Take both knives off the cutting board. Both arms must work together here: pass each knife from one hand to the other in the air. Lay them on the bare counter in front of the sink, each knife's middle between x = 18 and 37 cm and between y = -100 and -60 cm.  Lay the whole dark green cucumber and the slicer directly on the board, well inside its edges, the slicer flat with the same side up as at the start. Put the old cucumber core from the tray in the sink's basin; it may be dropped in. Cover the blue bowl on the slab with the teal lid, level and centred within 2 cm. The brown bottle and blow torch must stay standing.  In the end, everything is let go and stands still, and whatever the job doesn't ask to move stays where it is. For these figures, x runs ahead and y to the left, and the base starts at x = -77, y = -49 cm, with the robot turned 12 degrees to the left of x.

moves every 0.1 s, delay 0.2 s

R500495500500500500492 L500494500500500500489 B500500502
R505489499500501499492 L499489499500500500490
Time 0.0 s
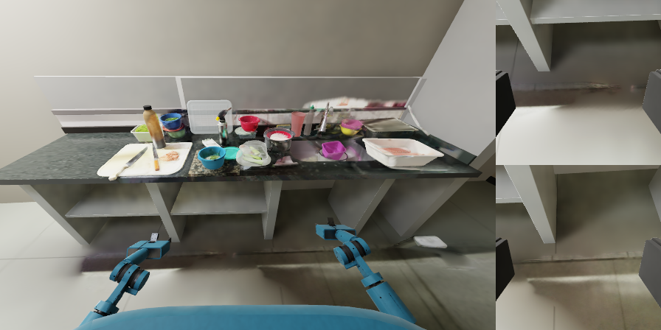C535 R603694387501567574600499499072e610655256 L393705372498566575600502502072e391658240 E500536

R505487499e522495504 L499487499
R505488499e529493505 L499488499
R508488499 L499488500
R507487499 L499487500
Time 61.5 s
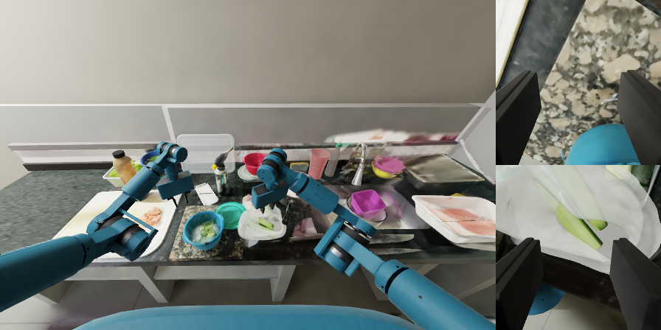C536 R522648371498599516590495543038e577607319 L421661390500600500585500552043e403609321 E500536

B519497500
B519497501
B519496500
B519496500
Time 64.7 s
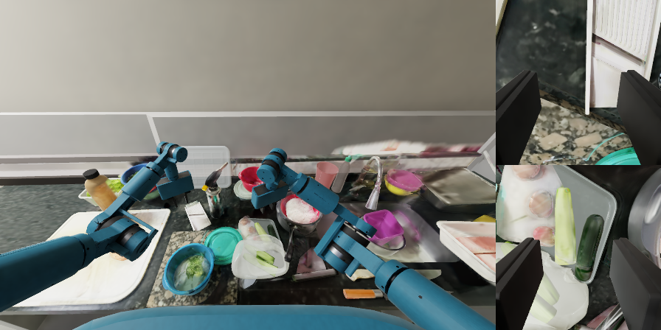C535 R520645369498599516590495543038e574604317 L419658388500600500585500552043e400606320 E500536

B509498500
hold
hold
hold
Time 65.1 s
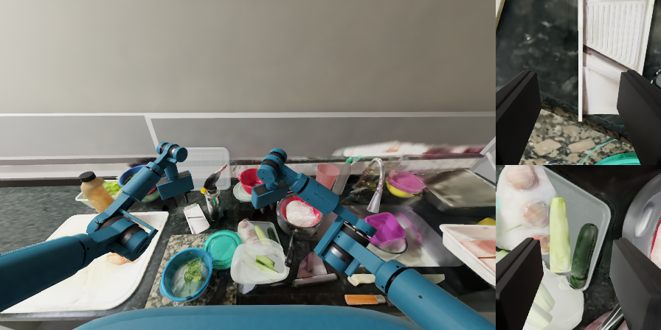C535 R528643373498599516590495544038e583602322 L426657391500600500585500553043e409605322 E500536

hold
L501517503e501505497
L501556506e503514492
L498584501500499500500e505521488
L496569495e504518489
L498529495e502506496
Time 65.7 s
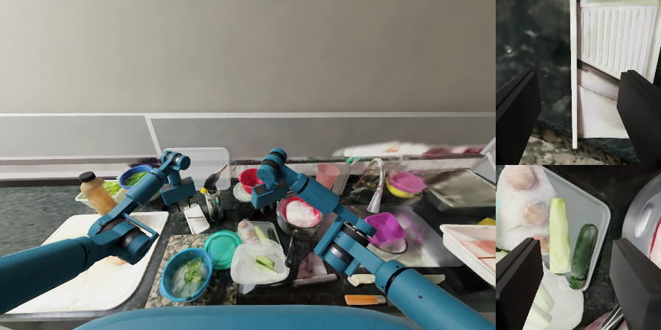C535 R528643373498599516590495544038e583602322 L427673393500600501584499554043e410608320 E500536

L500504499
hold
hold
hold
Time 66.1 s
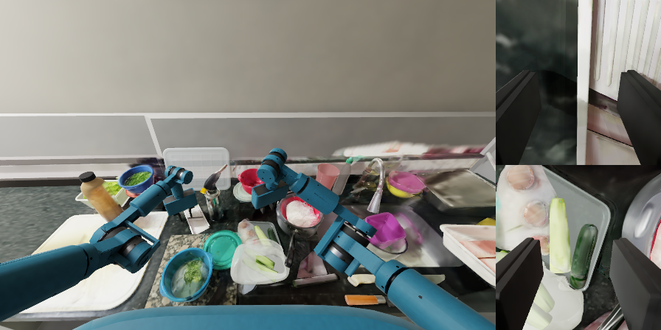C535 R528643373498599516590495544038e583602322 L426685392500600500584500555043e410612318 E500536

L500500500500500500460
L500500499500500500460
L500499500500500500471
L500499501500500500486
L500500500500500500495
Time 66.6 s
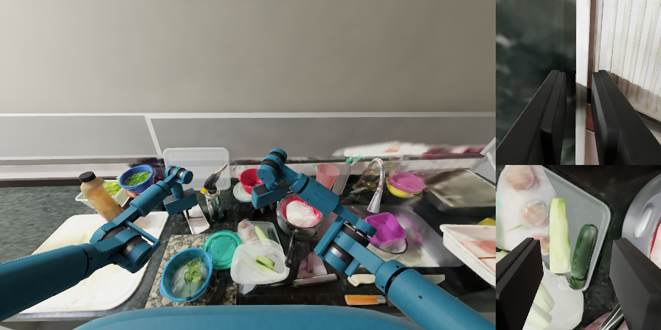C535 R528643373498599516590495544038e583602322 L426685392500600500584500554009e411612318 E500536

hold
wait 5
L494486500e495497502
L485459500e485494504
L484455500e484492504
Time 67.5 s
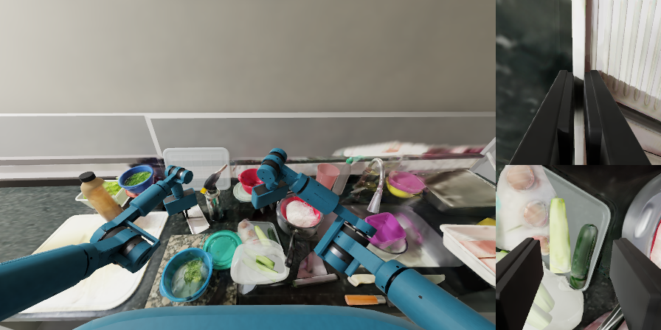C535 R528643373498599516590495544038e583602322 L425684392500600500584500554005e410611318 E500536

L492478502e492496502
L498496501
hold
hold
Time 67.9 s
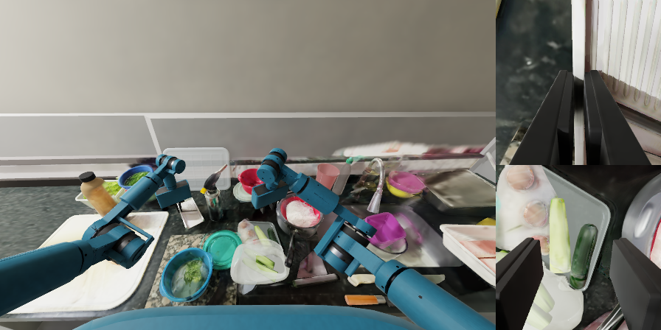C535 R528643373498599516590495544038e583602322 L420671392499600501584500554005e405610319 E500536

hold
L491502495499500499496e492503498
L467506482496502498496e473511491
L438509465493504496496e450517481
L417506450492506495496e432520471
L408499440492508496496e424516462
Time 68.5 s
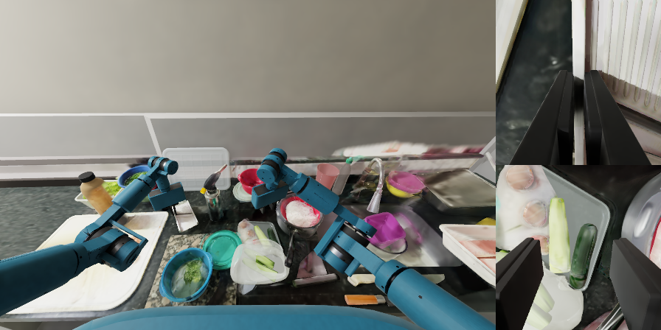C535 R528643373498599516590495544038e583602322 L411673386503600496585500552005e397613315 E500536

L409490435493510497496e424509458
L420483438495512499496e433502458
L438482449496510500496e448496465
L464487468497506500496e469495478
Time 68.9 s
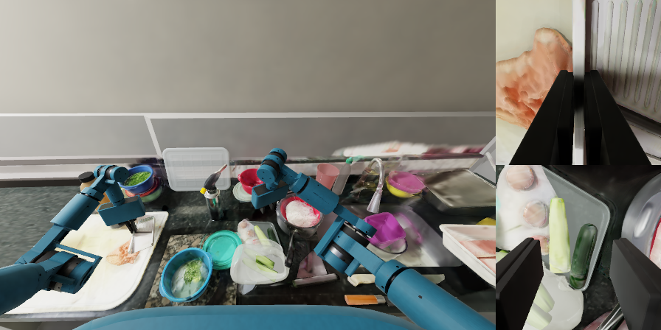C535 R527643373498599516590495544038e583602322 L374671359508598484592499539005e368618301 E500536

L486495488e488498491
L497499498
hold
hold
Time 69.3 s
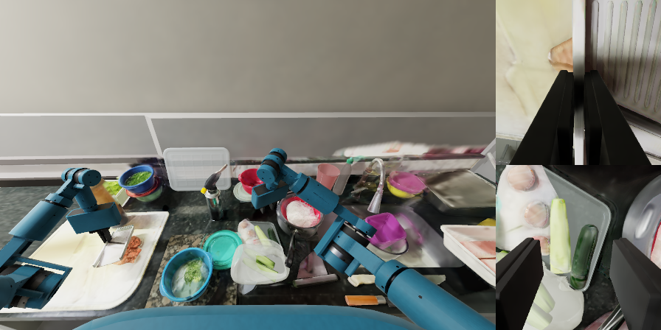C535 R528643373498599516590495544038e583602322 L362667347506598480595500531005e355617292 E500536

hold
L493503499e496500496
L472512496502499499496e486499486
L446520492504497498496e474497474
L423523486506496499496e467492467
L407520481507496502496e464488463
